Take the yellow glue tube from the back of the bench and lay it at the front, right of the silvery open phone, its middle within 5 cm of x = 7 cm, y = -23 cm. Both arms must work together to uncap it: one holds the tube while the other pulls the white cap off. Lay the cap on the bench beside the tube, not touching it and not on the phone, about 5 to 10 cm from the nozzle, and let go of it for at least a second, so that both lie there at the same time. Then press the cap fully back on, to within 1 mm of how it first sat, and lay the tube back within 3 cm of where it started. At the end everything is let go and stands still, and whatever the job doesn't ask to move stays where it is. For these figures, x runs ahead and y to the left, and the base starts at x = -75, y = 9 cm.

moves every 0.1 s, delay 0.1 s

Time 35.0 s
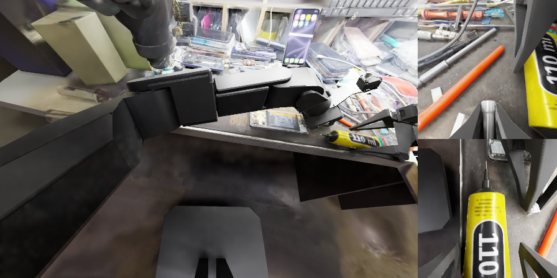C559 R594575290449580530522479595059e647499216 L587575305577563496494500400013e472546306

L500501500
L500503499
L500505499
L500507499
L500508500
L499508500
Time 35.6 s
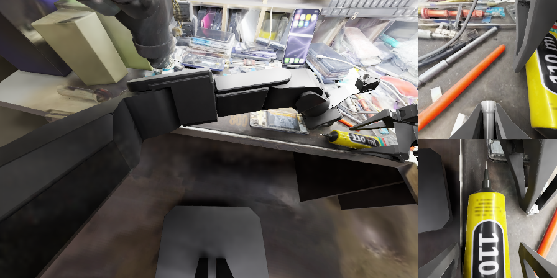C559 R594575290448580530522479595059e647499216 L588576305578563495494500400013e472546306

L499509499
L499511499
L500500500500500500490
hold
hold
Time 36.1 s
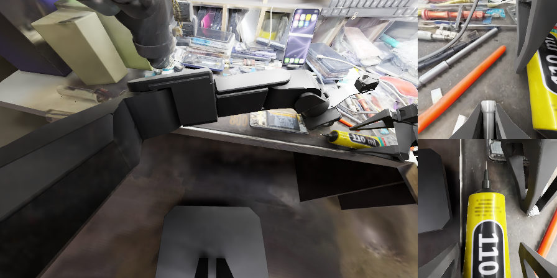C559 R594575290448580530522479595059e647499216 L588576305578562496494500400013e472546305

hold
L500501500500500500514
L500501500500500500509
L500501500500500500507
hold
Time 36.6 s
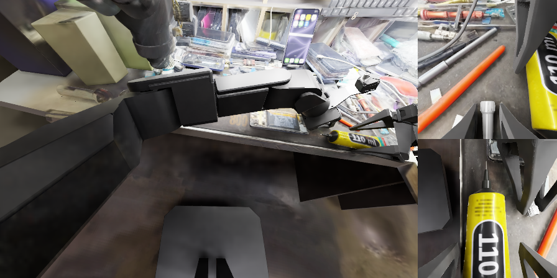C559 R594575290448580530522479595059e647499216 L588576305578562495494500400021e472546305

hold
hold
L500501500500500500506
L500501500500500500506
L500501500500500500505
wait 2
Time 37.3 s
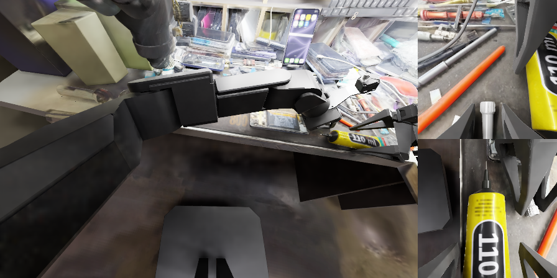C559 R594575290448580530522479595059e647499216 L588576305578562495494501400026e473546305

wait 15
R500500500500500500460 L499500501500500500474
R500500500500500500460 L499500501500500500474
R500500500500500500460 L499500501500499500486
R500500500500500500460 L499500501500499500488
R500500500500500500460 L499500501500499500488
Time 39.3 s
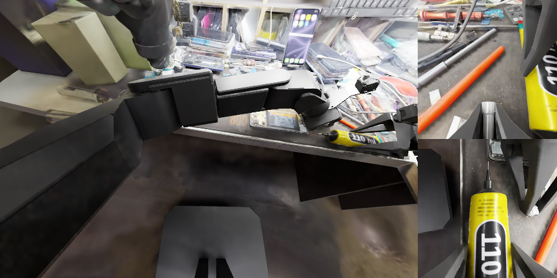C559 R594575290448580530522479595042e647499216 L588576305579561495494500400013e472546305

R500500501500500500460 L499500500500500500488
L492493499500500501490
L484486498500501502490
L473485491500504504490
L464487488501506505490
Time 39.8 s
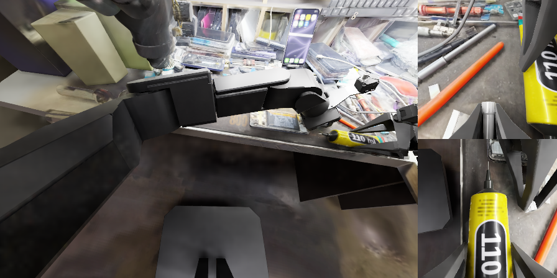C559 R594575290448580530522479595042e647499216 L584576303575566494493499400013e470546306

L476488491502505502490
L480487488502505501490
L479489485501506502490
L475490487501506502490
L483491493501503501490
